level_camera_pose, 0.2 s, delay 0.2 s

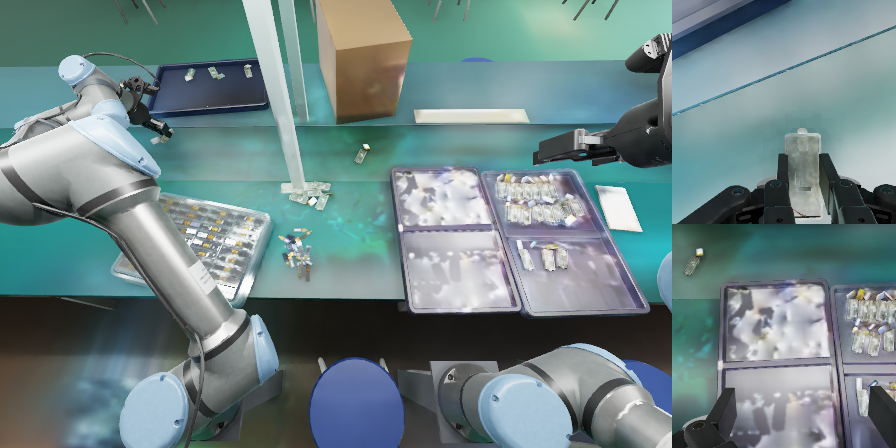R 361 348 290, 0 89 46, 100 1 -1, 88. L -624 718 734, 11 96 28, 93 0 -36, 22. Camera 766, -1 89 45, 100 1 0
R590587322500589546600501499088 L344680434511596528593500464022

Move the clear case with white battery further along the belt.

L305681425507596528598500479000
